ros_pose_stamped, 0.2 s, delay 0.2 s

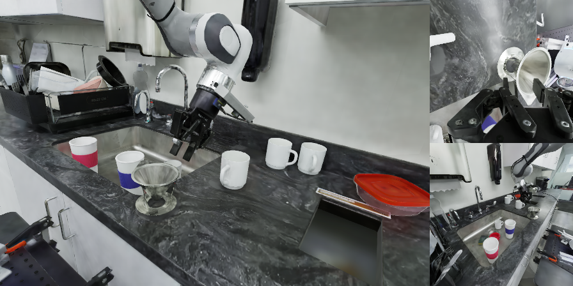R 422 -126 261, -54 10 -84, -82 16 54, 40. Camera 21 -470 498, 79 49 -36, 55 -83 8
pose: {position: {x: 0.4221, y: -0.1259, z: 0.2611}, orientation: {x: 0.610, y: -0.740, z: -0.216, w: 0.183}}
gripper: {position: 0.0402}

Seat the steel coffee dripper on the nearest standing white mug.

pose: {position: {x: 0.3928, y: -0.1190, z: 0.2183}, orientation: {x: 0.608, y: -0.741, z: -0.217, w: 0.184}}
gripper: {position: 0.0404}
